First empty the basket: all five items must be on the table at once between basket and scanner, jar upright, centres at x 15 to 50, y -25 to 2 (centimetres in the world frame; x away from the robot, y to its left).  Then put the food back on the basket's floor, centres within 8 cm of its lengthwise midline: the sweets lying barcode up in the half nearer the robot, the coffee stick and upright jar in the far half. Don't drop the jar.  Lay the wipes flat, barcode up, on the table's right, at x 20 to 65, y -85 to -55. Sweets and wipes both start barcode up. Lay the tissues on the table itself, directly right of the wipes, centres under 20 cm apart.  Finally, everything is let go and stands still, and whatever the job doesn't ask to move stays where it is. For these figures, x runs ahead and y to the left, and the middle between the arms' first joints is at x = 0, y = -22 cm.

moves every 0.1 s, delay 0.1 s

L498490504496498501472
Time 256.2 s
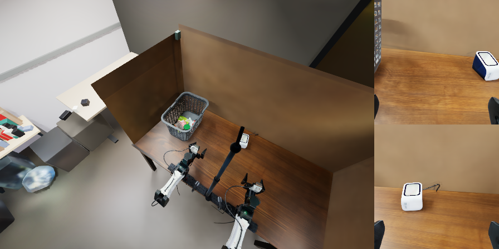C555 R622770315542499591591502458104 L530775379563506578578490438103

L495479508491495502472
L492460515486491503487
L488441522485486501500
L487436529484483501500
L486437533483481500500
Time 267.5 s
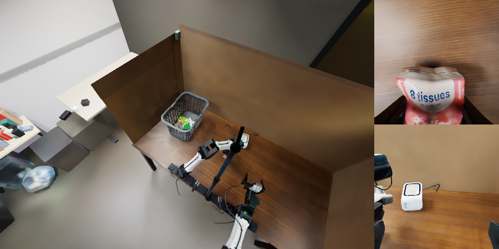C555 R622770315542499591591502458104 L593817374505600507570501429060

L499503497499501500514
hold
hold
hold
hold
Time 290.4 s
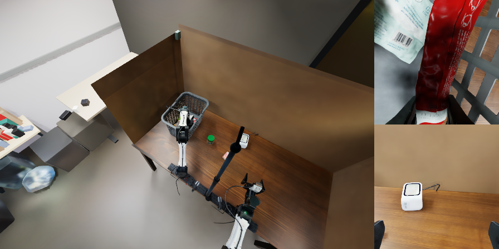C555 R622770315542499591591502458104 L510797437535594495589466471027

L493494505
L494496504
L496498502
hold
hold
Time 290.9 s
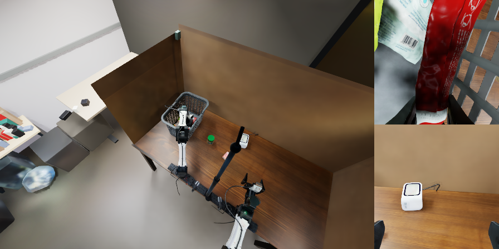C555 R622770315542499591591502458104 L508796439535594497589466470027

hold
L497482502504499500500
L494464504507499500500
L492438505513499500500
L491418506519499500500
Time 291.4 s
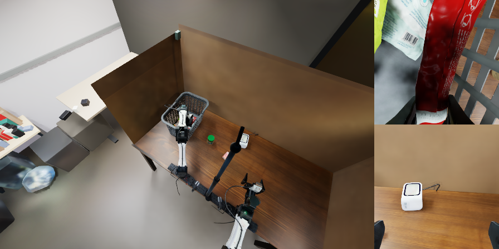C555 R622770315542499591591502458104 L507790439535594499589467470027

L495404501525499501500
L499397497528499502500
L510401486527499503500
L520409480525499504500
L540433467517501506500
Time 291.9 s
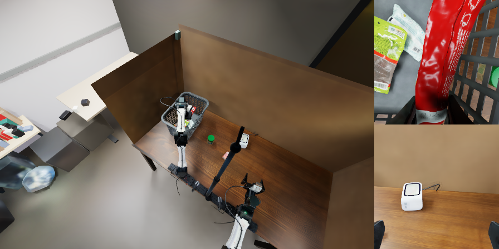C555 R622770315542499591591502458104 L507754437533590529590480461027

L555452459510503507500
L562483453502504509500
L561506454496503510500
L556528457493501511500
L553540462492500512500
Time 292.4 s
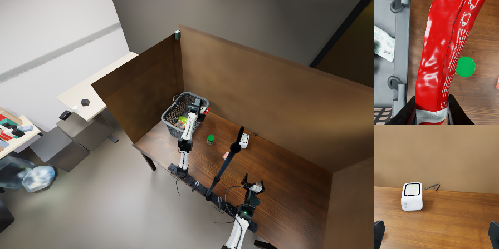C555 R622770315542499591591502458104 L534747420528592527585490448027

L549547464492500512500
L546549465493499512500
L544554466494499511500
L543559467494499511500
L541567468493500511500
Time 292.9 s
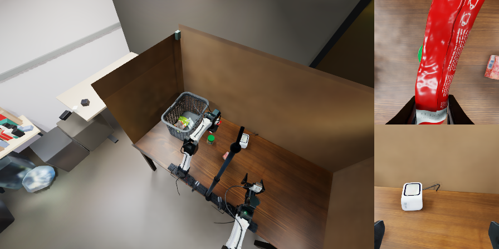C555 R622770315542499591591502458104 L557767405518597515581494441027

L539571469494500511500
L534574470495500511500
L531575470496500510500
L523576474497500509500
L517577478498500508500
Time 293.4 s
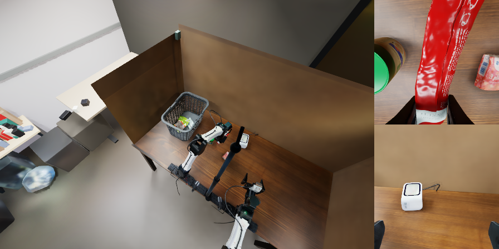C555 R622770315542499591591502458104 L575796395509599506577497436027

L506565484499499506500
L499553489500499505500
L495536493501498504500
L496527495501498503500
L495518495501498503500
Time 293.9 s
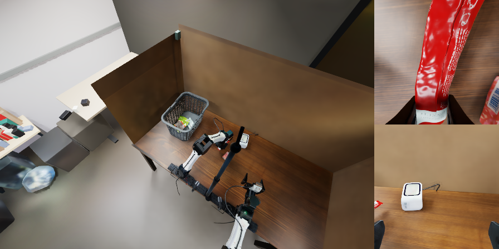C555 R622770315542499591591502458104 L578815392507600505577498436027

L495513495501498503500
L495510495501498503500
L495509495501499503500
L495509495501499503500
L495509495501499503500
L496507495501499503525
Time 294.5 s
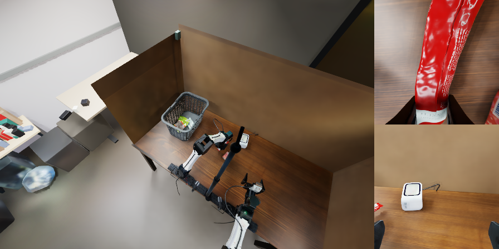C555 R622770315542499591591502458104 L577818392506600505577499436027

L498504497501499502525
L499502499501499501513
hold
hold
hold
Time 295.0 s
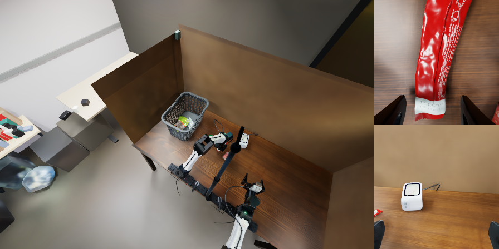C555 R622770315542499591591502458104 L577818391504600506578501437051

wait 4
L504491502501500497500
L507481504502500496500
L507466504503500495500
L508451504503500494500
L504429507505499493500
L501412510508498492500
L490406516510497492500
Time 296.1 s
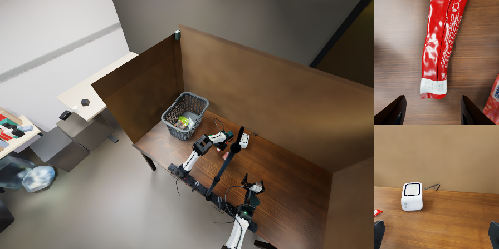C555 R622770315542499591591502458104 L575807390502600505578502437051

L480409522512496492500
L468416528513495493520
L458420533514494493520
L454421536515494493509
L452420537516495493500
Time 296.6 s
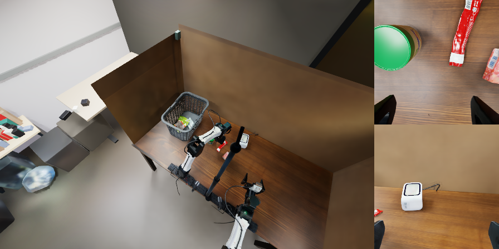C555 R622770315542499591591502458104 L562779397506598517583505444070

L450422538517496493500
L447424538518497494500
L443430538518497495500
L440433538518497495500
L436442538516496496500
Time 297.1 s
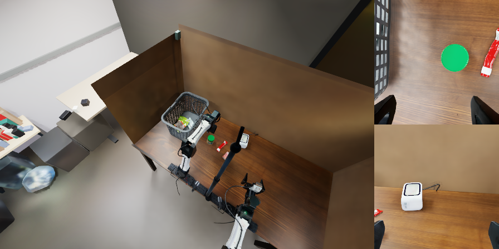C555 R622770315542499591591502458104 L541756413510593535589508455070

L434448538515496497500
L434460539513496498500
L435469540512497498500
L440488543508498499500
L445504547505499501500
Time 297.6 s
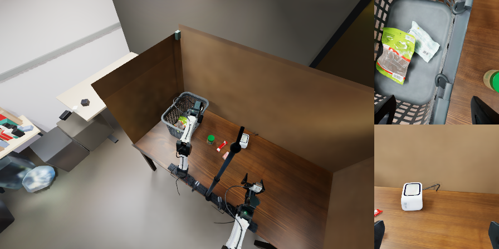C555 R622770315542499591591502458104 L512745431504586550594513469070

L458528546499500504500
L467542544495501507500
L481551539490500510500
L489554537487499513500
L496546529487497514500
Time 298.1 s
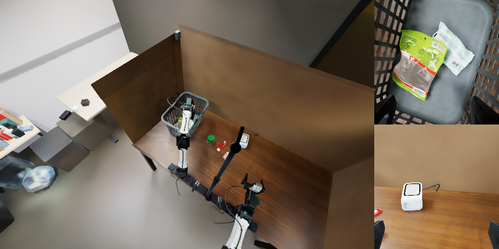C555 R622770315542499591591502458104 L501768449495593537594517470070

L500537522489497514500
L505523516493498512500
L506515513497497509500
L501511510501497506500
L497509508504497503500
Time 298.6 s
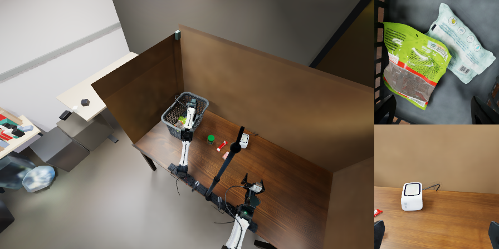C555 R622770315542499591591502458104 L503785455480596521591526468070

L495503503504498501500
L495491496503499500500
L496477498506499499500
L496472500507499499500
L496473501506499499500
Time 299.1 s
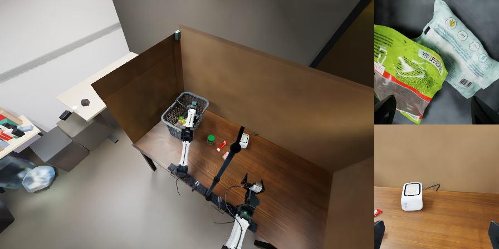C555 R622770315542499591591502458104 L503792456479596519591527468070

L496477501505499499500
L496478501505499499500
L496478501505499499500
L497479501505499499500
L498484501504499499500
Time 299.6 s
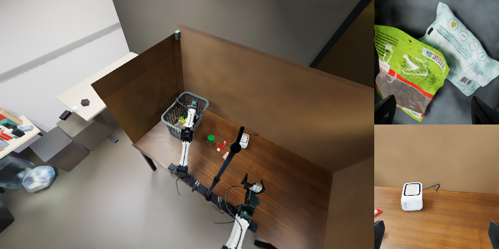C555 R622770315542499591591502458104 L503788456479595522591527469070

L498492500
hold
L499502500
L499502500
L499502500
L499502500
L499502500
L499502500
L499502500
L499502500
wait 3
L498516503499501500500
L496530505499502500500
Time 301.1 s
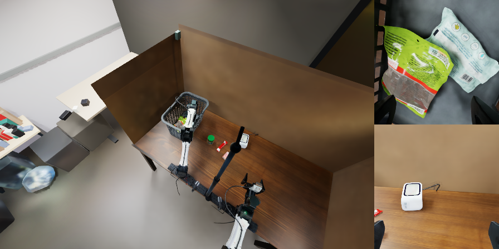C555 R622770315542499591591502458104 L503787457480595525591528471070

L493540506497502501500
L491540505497503501500
L494532507499503500500
L495532503497503500500
L498523502497503500500
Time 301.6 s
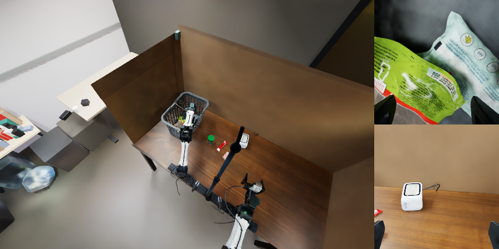C555 R622770315542499591591502458104 L499800460479594526592528472070

L500519501496503500500
L502518499496503500500
L502518499496503500500
L502519499496503500460
L502518498495503500460
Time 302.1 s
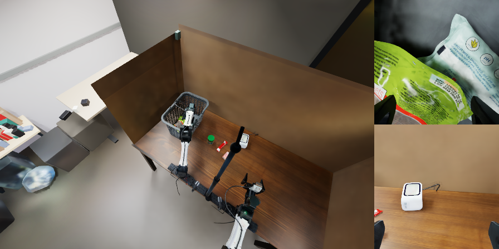C555 R622770315542499591591502458104 L499801461479594527592528472050

L502517498495503500460
L500517497495502501469
L498516498496502502479
L499517498496501501483
L499516498496500501485
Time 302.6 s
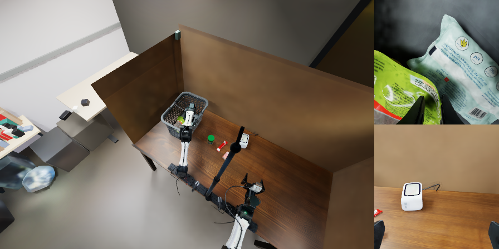C555 R622770315542499591591502458104 L500801461480594527591528469015

L499516498496500500486
L499516498496500500487
L499515497496500500487
L500507501499500499490
L501499505501500499490
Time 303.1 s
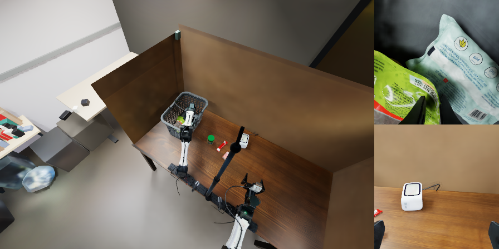C555 R622770315542499591591502458104 L499801461479594527590529469014

L502492507502500498490
L502485509504500498490
L503480504502500498490
L503475500501500498490
L503466493500500499490
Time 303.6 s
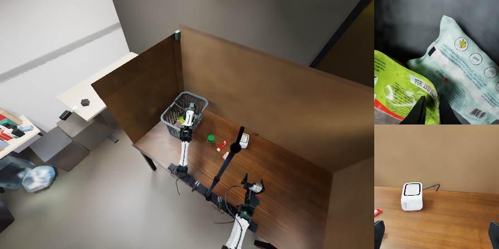C555 R622770315542499591591502458104 L499800461479594525590529469012

L504460489499500499490
L505466495502500498490
L506473504506500498491
L506481505506500498491
L506481505506500498491
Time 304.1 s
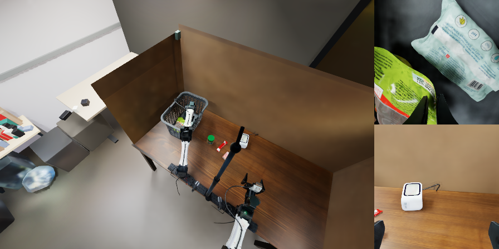C555 R622770315542499591591502458104 L499795457479596519590527467009

L506481505506500498492
L505481505506500499492
L505481505506500499492
L504482505505500499492
L503483504505500499492
L502487501503500499492
L502493499
L502495499
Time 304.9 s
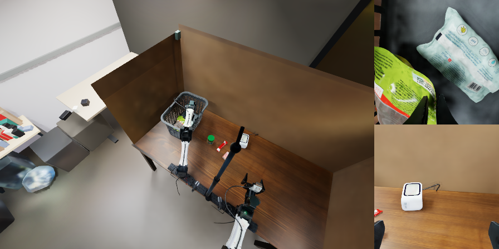C555 R622770315542499591591502458104 L499791459480595523591527469009

L501496499
L501497498
L501497498
L501498498
L501501498
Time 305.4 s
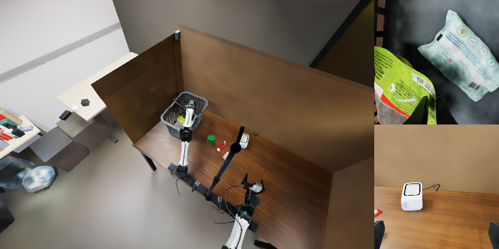C555 R622770315542499591591502458104 L499789459480595524591527469009

L501502499
L500502500
L500502500
L500502500
L500502501
L500502500
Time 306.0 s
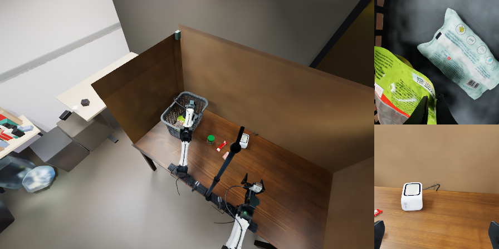C555 R622770315542499591591502458104 L499789458480595524591527469009

L500502501
L500502500
L499485496501502498492
L497468491503504496492
L497443483506508495492
L497422477509513494492
L502417469510517499492
L507423467511520504492
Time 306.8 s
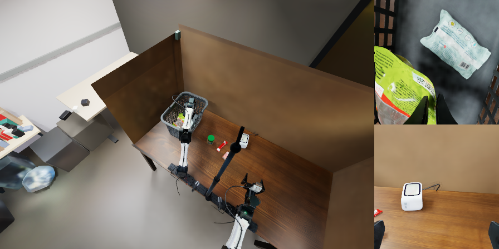C555 R622770315542499591591502458104 L501768451488594533589525462008

L518434464510521511492
L529445458508522517492
L537457454507521521492
L536462454508518523492
L535468452509515523492
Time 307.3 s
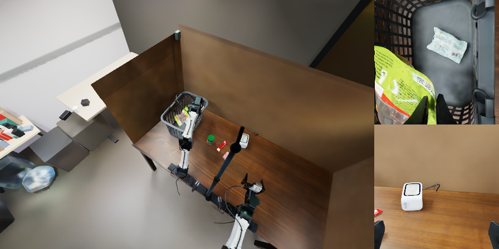C555 R622770315542499591591502458104 L516740433488584552570544444008

L535471452511513523492
L537480450512512521492
L537486450513510519492
L538498450512507514492
L538507451511505509492
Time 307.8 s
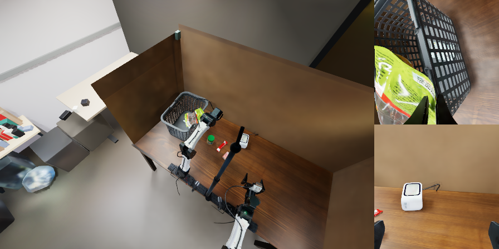C555 R622770315542499591591502458104 L538730409489572568543565438008

L535522452507501505492
L533532453504498501492
L526546455499493497492
L520556457495490494493
L510566461490485492493
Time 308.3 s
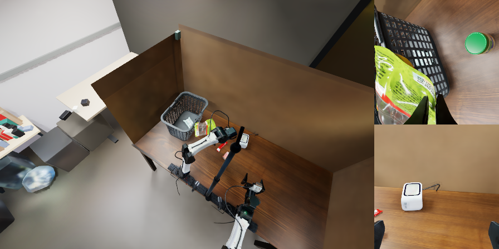C555 R622770315542499591591502458104 L554743386492573568537566435008

L507572463486483490493
L502578465483481491493
L499582465482480492493
L496585466481480493493
L493586467481481494493
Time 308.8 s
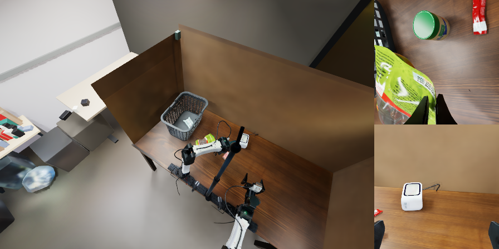C555 R622770315542499591591502458104 L557773373490586551558546433008

L492584472482482495493
L491582475483484496493
L491570483487488499493
L488560488490492503493
L488546495494495505493
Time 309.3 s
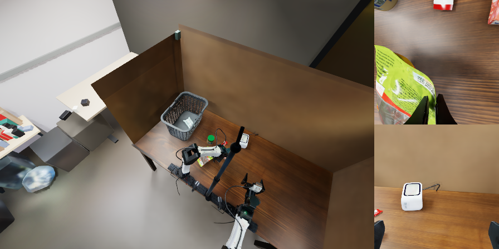C555 R622770315542499591591502458104 L559799364495594533572527436008

L487537499497496505493
L487530499498497505493
L486528498497497506493
L485526496496497507540
L485526496495497507540
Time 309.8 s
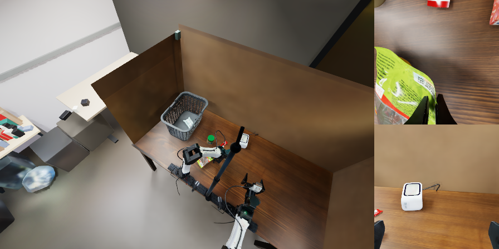C555 R622770315542499591591502458104 L560803365496594534573526437022

L485524497496497507528
L487519499497497506500
L489514500498498504500
L494507501
L497502501
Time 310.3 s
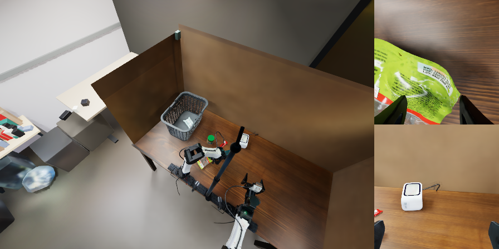C555 R622770315542499591591502458104 L556809364490595531573528438049

L500501500
L500501500
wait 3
L505492501501500498500
L509483502502500495500
L511468502502500494500
L514453501502500493500
L511433506503496491500
L505422510502491489500
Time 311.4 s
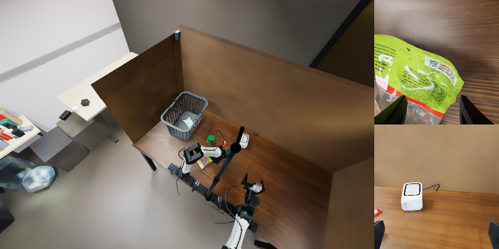C555 R622770315542499591591502458104 L556800364489595530574528439049

L495420521503486487500
L488422531503482485500
L478427539504480486540
L473431542504479486540
L471434546506480485527
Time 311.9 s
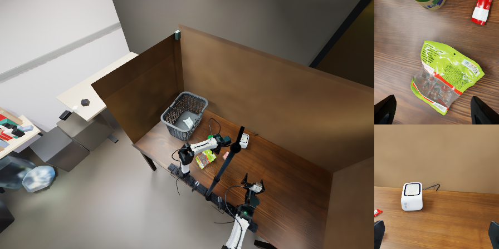C555 R622770315542499591591502458104 L548773377492595530589520460089

L470436549507480485509
L467439551507481485505
L465442552508482486500
L463452554507483488500
L462460555505484489500
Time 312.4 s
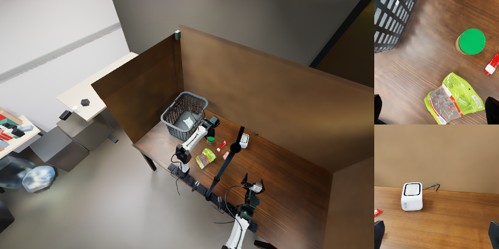C555 R622770315542499591591502458104 L532750400498593538600504495098

L460472558503484489500
L460480559503483488500
L461493559501484486500
L463502559500484485500
L469516558499485485500
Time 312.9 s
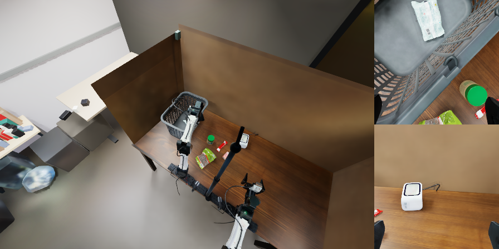C555 R622770315542499591591502458104 L511746427500592539596489527098

L476526557498485486500
L488540550496487488500
L495549546495487490500
L505557536494490494500
L511561531493491498500
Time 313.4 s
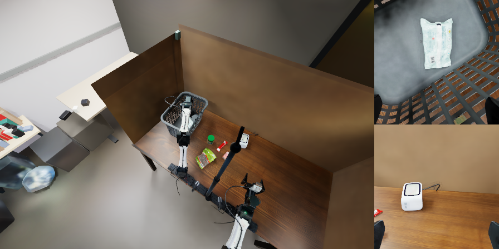C555 R622770315542499591591502458104 L503767449503595532586481547098

L515561521494495504500
L517563515495497509500
L514550509497500508500
L508536507498500505500
L500517504
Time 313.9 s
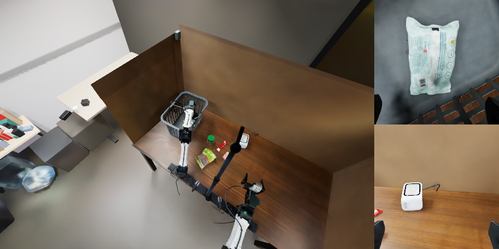C555 R622770315542499591591502458104 L508791457498596527585488551098

L500506502
hold
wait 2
L497515504499500500500
L494529508496499498500
L494529504495499498500
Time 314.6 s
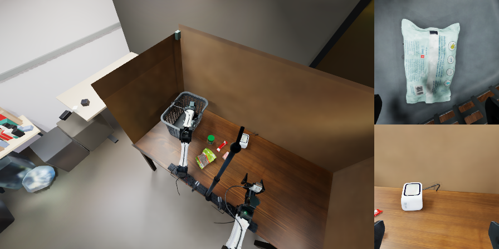C555 R622770315542499591591502458104 L508795458497596527585488552098

L495533506496500498500
L499528511
L502527509
L501530504
L500522501498501499500
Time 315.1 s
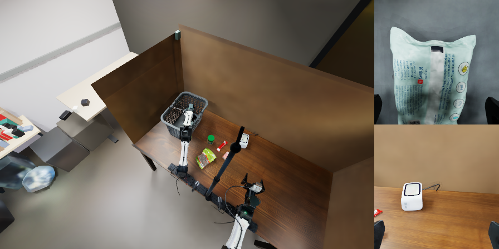C555 R622770315542499591591502458104 L506808462497597524584489554098

L500512501
L500505500500501499495
L500503500500501499495
L500503499499501499492
L499501499499501499492
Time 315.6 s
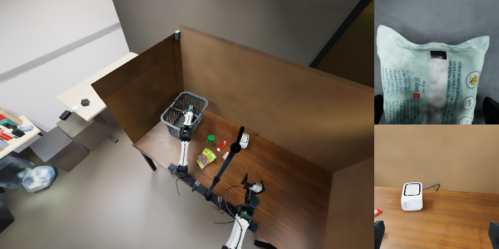C555 R622770315542499591591502458104 L507811462497597524584489554091

L500501500500501499492
L500500500500501499492
L500501500500501499492
L500500500500501499492
L500500499500501500492
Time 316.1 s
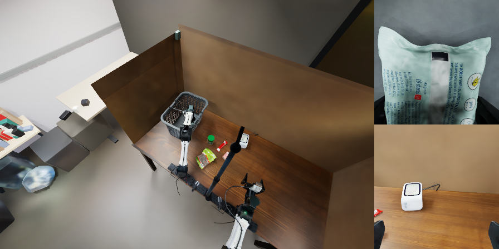C555 R622770315542499591591502458104 L506811462498597524584489553075

L500500499500501500492
L500492504502501500492
L501483508504500499492
L501475509506500499492
L500468511507500499495
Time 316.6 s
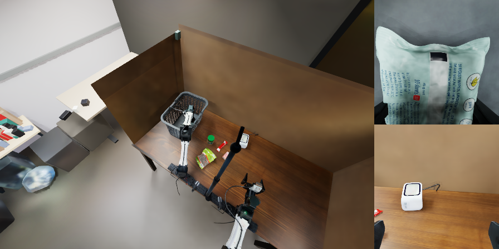C555 R622770315542499591591502458104 L506811463498597524584488553067

L498463505505500500495
L497459499504500500506
L496455492502500500500
L496448489502499500500
L497448497506499499500
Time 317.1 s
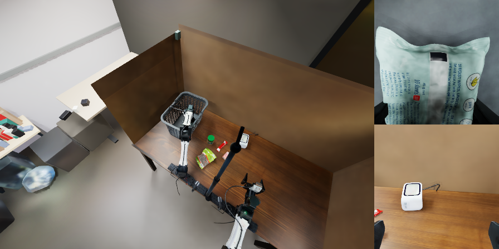C555 R622770315542499591591502458104 L505808457497599516585494553067

L499453507509499499500
L500462509509499499500
L500469508508500499500
L500471506507500499500
L500471505506500499500
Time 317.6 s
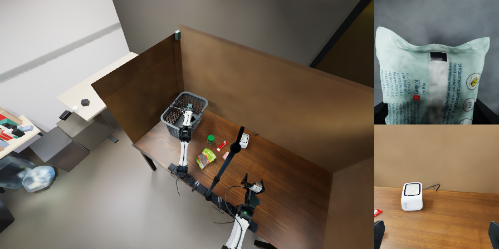C555 R622770315542499591591502458104 L505803457497598519584492553067

L500474505506499499500
L500481505505499500500
L500490503
L500498502
L501502500
